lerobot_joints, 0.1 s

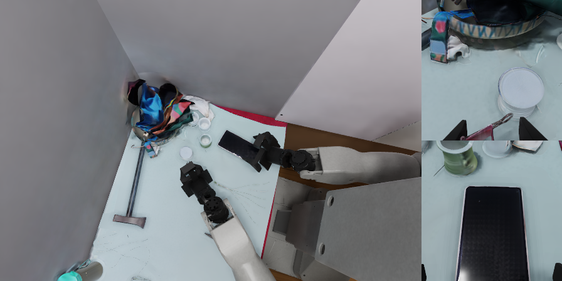R joints 38 -8 11 128 -19 -34 -31, 352 -199 76, 76 -16 -63, -21 -98 0, 89. L joints 9 22 -42 -100 25 34 -6, 553 -57 85, 68 -52 -53, -61 -79 -1, 38. Camera 428 52 966, 8 -25 -96, -95 -30 0
{"right_j1.pos": 38.1, "right_j2.pos": -8.1, "right_j3.pos": 11.0, "right_j4.pos": 127.9, "right_j5.pos": -18.5, "right_j6.pos": -34.1, "right_j7.pos": -31.1, "right_grip.pos": 99, "left_j1.pos": 9.1, "left_j2.pos": 21.7, "left_j3.pos": -42.2, "left_j4.pos": -100.2, "left_j5.pos": 24.7, "left_j6.pos": 33.7, "left_j7.pos": -6.3, "left_grip.pos": 42}

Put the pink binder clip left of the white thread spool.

{"right_j1.pos": 37.9, "right_j2.pos": -8.0, "right_j3.pos": 10.8, "right_j4.pos": 128.0, "right_j5.pos": -18.8, "right_j6.pos": -34.2, "right_j7.pos": -31.0, "right_grip.pos": 100, "left_j1.pos": 5.2, "left_j2.pos": 23.7, "left_j3.pos": -39.5, "left_j4.pos": -103.5, "left_j5.pos": 25.7, "left_j6.pos": 34.0, "left_j7.pos": -9.2, "left_grip.pos": 0}
